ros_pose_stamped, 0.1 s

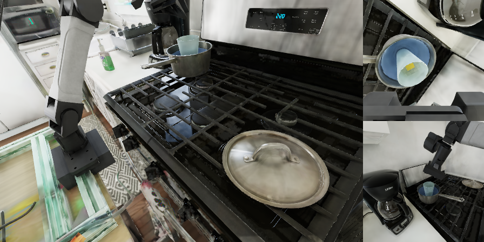R 518 87 262, 49 3 -87, 73 52 44, 33. Camera 54 -497 352, 43 66 -62, 78 -62 -12
pose: {position: {x: 0.5182, y: 0.0871, z: 0.2618}, orientation: {x: 0.470, y: 0.845, z: 0.140, w: 0.214}}
gripper: {position: 0.0331}

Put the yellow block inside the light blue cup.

pose: {position: {x: 0.5165, y: 0.0805, z: 0.2679}, orientation: {x: 0.480, y: 0.837, z: 0.152, w: 0.214}}
gripper: {position: 0.0327}
